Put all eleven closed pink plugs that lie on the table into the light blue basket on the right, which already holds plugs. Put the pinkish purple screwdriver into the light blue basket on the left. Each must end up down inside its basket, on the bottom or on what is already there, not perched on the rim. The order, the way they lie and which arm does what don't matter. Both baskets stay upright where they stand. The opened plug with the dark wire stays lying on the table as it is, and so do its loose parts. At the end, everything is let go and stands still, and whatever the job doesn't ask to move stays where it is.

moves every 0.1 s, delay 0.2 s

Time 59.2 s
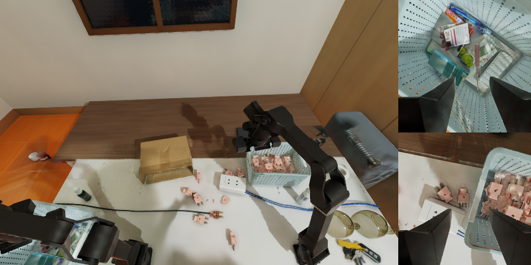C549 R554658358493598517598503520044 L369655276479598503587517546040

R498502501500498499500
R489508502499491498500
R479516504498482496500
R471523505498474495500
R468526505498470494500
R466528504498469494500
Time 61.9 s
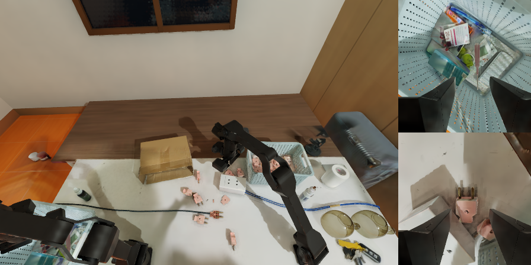C549 R533694359503599486567508574044 L369655276479598503587517546040

R499505499
R499510498501499500500
R500512498
R499512499
R500512499
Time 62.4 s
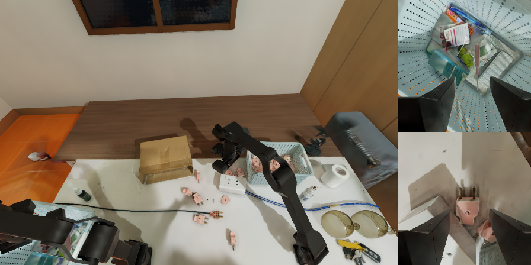C549 R533696358503599486567508574044 L369655276479598503587517546040

R500512499
R500512499
R500511499
R500508499500499500475
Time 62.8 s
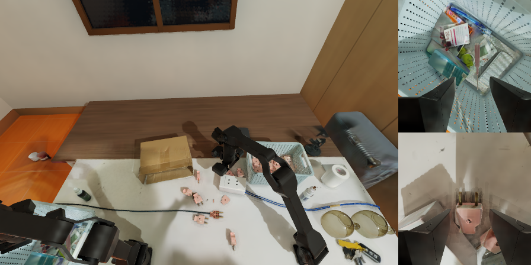C549 R533701358503599487566508574044 L369655276479598503587517546040

R500504500500499500475
R500502500500500500488
R499501500500500500492
R501500500500500500492
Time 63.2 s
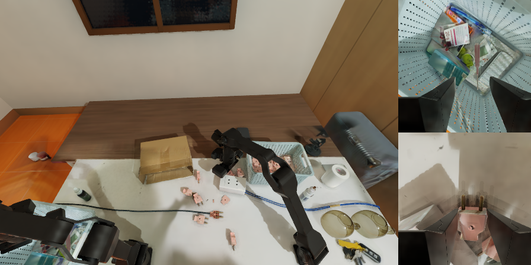C549 R533703357503599487566508575028 L369655276479598503587517546040

R500498500500500500492
R500494501
R501490502
R500480502
R501474503
R500461506505500502490
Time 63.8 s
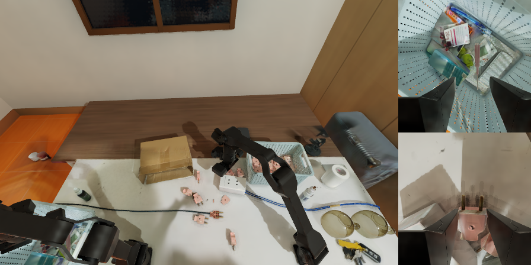C549 R532700358503599487566508575028 L369655276479598503587517546040

R500453507510501505490
R500447509514500506490
R501447509516500506490
R501449508517500506490
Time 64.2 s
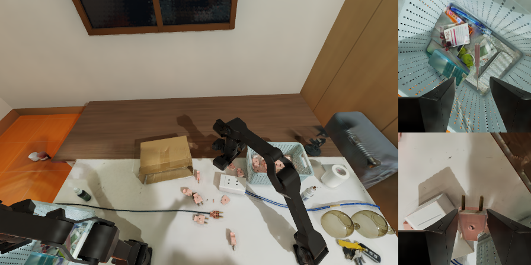C549 R532685360498600495566505575028 L369655276479598503587517546040

R500451508517501507490
R499458506515500506490
R500463504514500506490
R500479502508500503490
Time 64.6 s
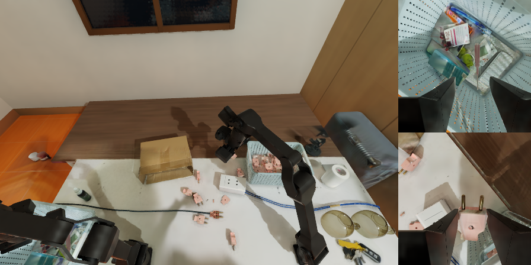C549 R532665364489598517566494575028 L369655276479598503587517546040

R500493501
hold
hold
hold
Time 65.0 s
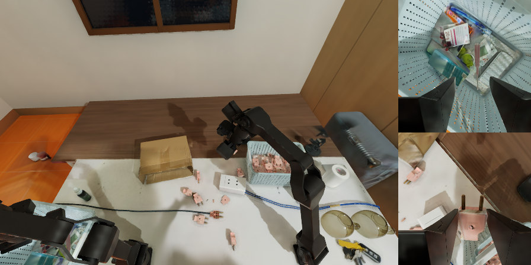C549 R532657364485595526566490574028 L369655276479598503587517546040

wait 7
R511502504498505500490
R540506513495520501490
R576512519491538503490
R599516515489551503490
R603516506489553504490
